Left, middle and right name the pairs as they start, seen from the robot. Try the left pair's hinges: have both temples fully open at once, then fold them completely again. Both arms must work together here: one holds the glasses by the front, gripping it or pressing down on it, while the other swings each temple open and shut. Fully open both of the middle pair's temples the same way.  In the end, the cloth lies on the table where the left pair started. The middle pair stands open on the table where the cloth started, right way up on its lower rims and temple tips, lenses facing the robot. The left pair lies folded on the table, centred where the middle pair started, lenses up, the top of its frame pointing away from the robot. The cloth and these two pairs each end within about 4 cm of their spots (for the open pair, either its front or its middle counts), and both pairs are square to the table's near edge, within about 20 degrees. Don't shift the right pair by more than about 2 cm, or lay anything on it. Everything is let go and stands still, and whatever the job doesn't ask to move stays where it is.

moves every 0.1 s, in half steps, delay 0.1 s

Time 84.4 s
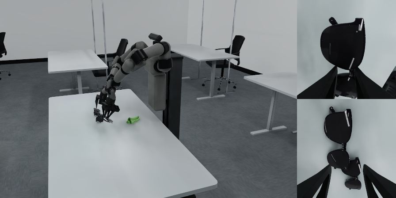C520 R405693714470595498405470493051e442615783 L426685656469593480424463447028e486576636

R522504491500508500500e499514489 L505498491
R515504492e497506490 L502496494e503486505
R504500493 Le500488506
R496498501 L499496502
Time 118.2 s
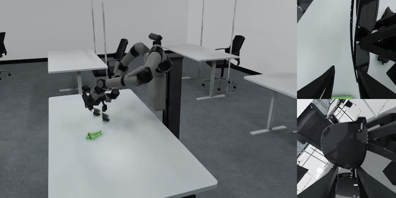C520 R391663678432497426551426456029e444623781 L395669668458574552574495568036e494600621

L492502504
L494502500504492495500
L496502494510484491500
L492500491515476486500
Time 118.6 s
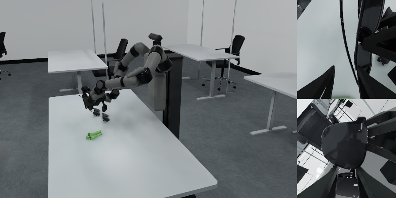C520 R391663678432497426551426456029e444623781 L395670668458574552572492569036e493601622

L489498490516474484500
L487498489513476486500
L486498491513478486500
L489498494510484489500
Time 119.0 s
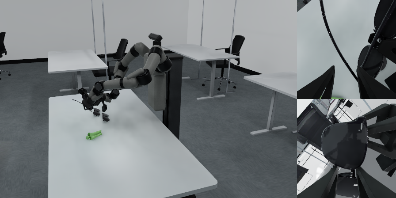C520 R391663678432497426551426456029e444623781 L393671665457573553558478579036e492603622

L491500495510486491500
L491500495510484491500
L489500494510482489500
L492498497507490492500
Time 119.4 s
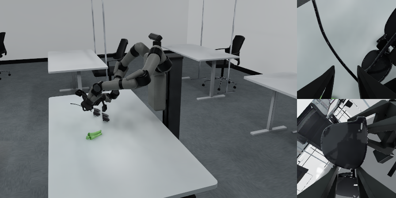C520 R391663678432497426551426456029e444623781 L391671663456572553546469583036e491605623

L492498497508490494500
L493500496510488491500
L494504492510484489500
L495502496507488492500
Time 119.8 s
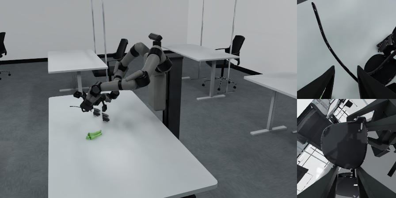C520 R391663678432497426551426456029e444623781 L390672661455572553537462584036e490606623

L498502499509488492500
L501504496510486491500
L504506493510486489500
L504504495507490492500
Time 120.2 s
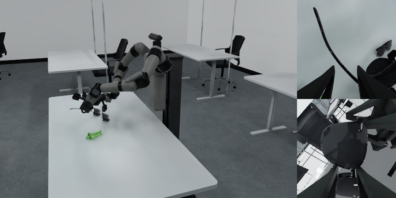C520 R391663678432497426551426456029e444623781 L390673659453571553527455585036e489608623

L503504497509490492500e503516499
L505504497510486491500
L510508497510484489500
L509504499510490491500
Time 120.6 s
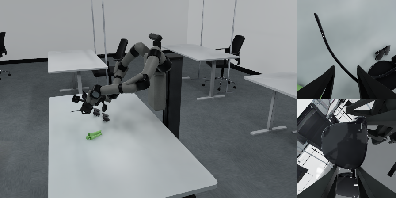C520 R391663678432497426551426456029e444623781 L390675658452570552516449584036e490611623

L508504496509490492500
L505504491510486491500
L508506490507488492500
L506504489504494495500
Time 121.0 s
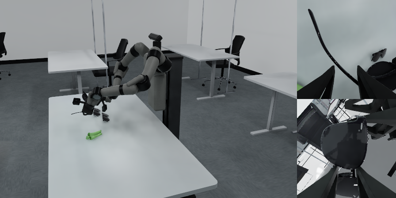C520 R391663678432497426551426456029e444623781 L391676658452570553507442582036e491612623

L506504489
L506504489
L506506487
L509508486
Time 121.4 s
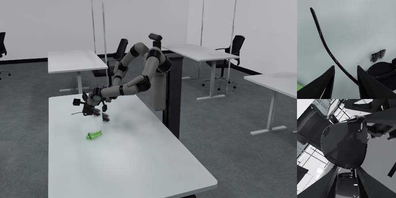C520 R391663678433497426551426456029e445623781 L392677658452569554506441581036e491613623

L500500500500500500500
R497496501 L500500500
R497496501
R497498501
R497498501 L514478484499498497500
R497498501 L528456467497496495500
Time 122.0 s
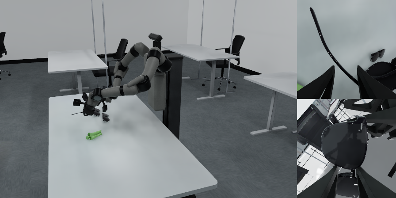C520 R391664678433497426551426456029e445623781 L392677658452569554505441580036e492612622

L520454465490508503500
L501460477483522513500
L491460508483530518500
L489456521483530518500
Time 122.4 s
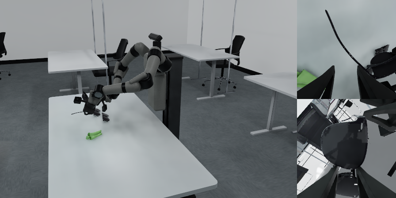C520 R391663678432497426551426457029e445623781 L395672651453572552513448584036e495608620

L488454534483530518500
L488456542484530516500
L489460551484532516500
L488460553483532518500
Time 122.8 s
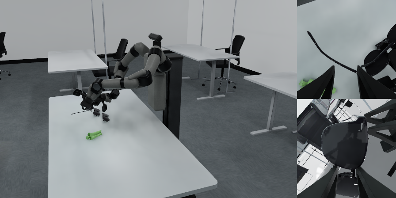C520 R391663678432497426551426457029e445623781 L393665655455573551534461586036e493604620

L488458555485532518500
L484456554485532518500
L484456554485532518500
L485456556485532520500
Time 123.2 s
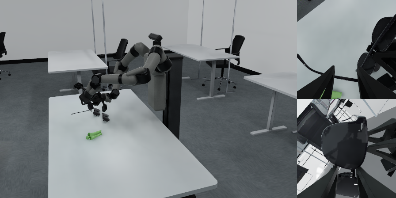C520 R391663678432497426551426457029e445623781 L390659663457575551555477580036e491601622

L488458555485532520500e487488508
L490460554483532518500
L493470540492520510500
L496476524498508506500
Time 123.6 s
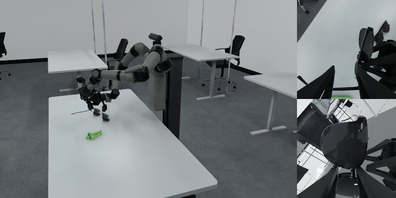C520 R391663678432497426551426457029e445623781 L388653671458576550571493570036e489599623

L500490513
L501492509
L501492509
L501492509
L502494507
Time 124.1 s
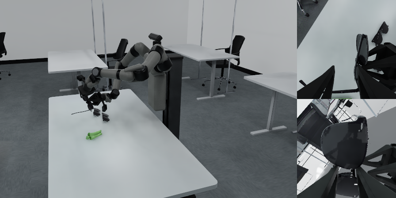C520 R391663678432497426551426457029e445623781 L387652672458575551572494569036e488598624

L501496504
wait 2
L499500508
L498504512
L499506516502498501500
L500506519
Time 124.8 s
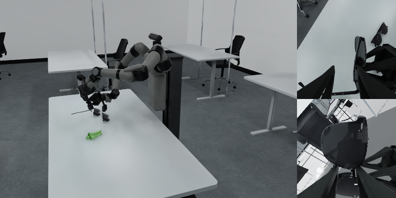C520 R391663678432497426551426457029e445623781 L387651674457575551573495569036e488598624

L501508517
L501510515500498500500
L502510513
L500514513
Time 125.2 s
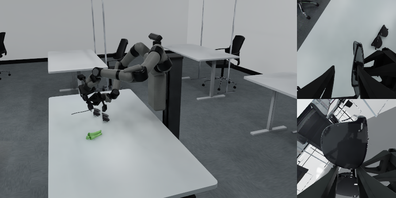C520 R391663678432497426551426456029e445623781 L387652676456574551572496569036e487599625

L497514509
L494514504
L494516500
R503496499 L491518501
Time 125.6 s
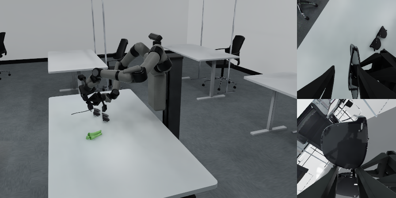C520 R390663679432497427551426456029e445623781 L386653679456574551572495569036e486600625

L494516500
L494514500
L492514499
L489512494497504503500
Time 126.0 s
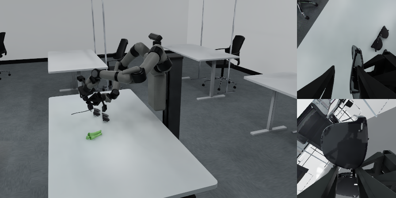C520 R390663679432497427551426456029e445623781 L385655679456574551572495569036e485601626

L491508490494510506500
L489504488489516507500
L487502487486518510500
L487494489488516511500
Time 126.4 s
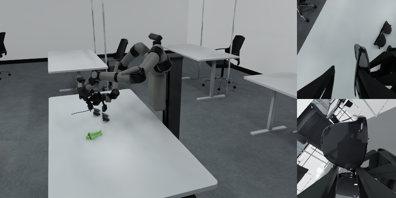C520 R391663678432497426551426456029e445623781 L383657679457575551578502563036e484601627

L486494491489516509500
L486496487488516511500
L486496487488516511500
L487496489489516509500
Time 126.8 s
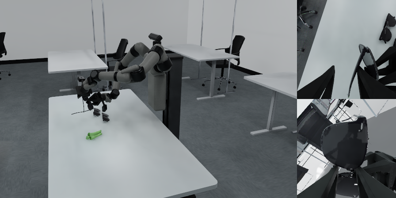C520 R391663678432497426551426456029e445623781 L380656678457575550584513552036e483600628

L485496489487514508500
L484494492488516511500
L489496494491510508500
L489496494492510506500
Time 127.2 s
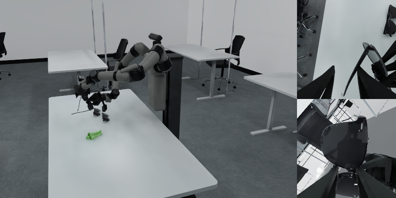C520 R391663678432497426551426456029e445623781 L378655676457576549588523541036e482599629

L489494496489512507500
L486490497489514509500
L490494499492512506500
L488492498492512506500
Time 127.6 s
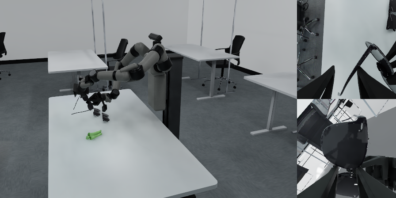C520 R391663678432497426551426456029e445623781 L376654676457577548590530532036e482598629

L488492498491514508500
L485490499489514509500
L490492499491510508500
L489490501491510508500
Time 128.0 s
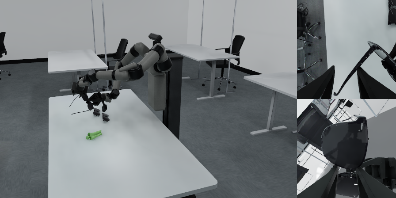C520 R391663679432497426551426456029e445623781 L374652677458577547591537521036e480597631

L489492501489514507500
L489490502489514509500
L491490501491510508500
L491492501491512508500
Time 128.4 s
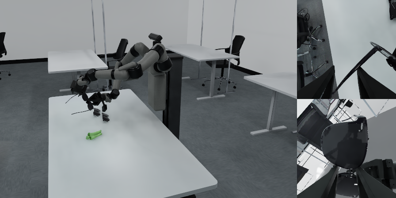C520 R391663679432497426551426456029e445623781 L372651678457578546590543510036e479596632

L489492501491514508500
L491490501492510506500
L491492501495504503500
L491492501e495506503
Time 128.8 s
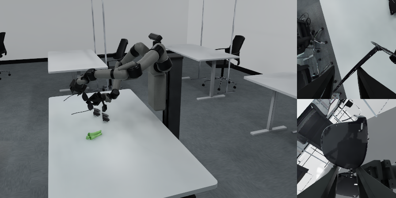C520 R391663679432497427551426456028e445623781 L371650679458579546588547500036e478596633

L491492501e495506503
L489490501
L491490503
L489488507
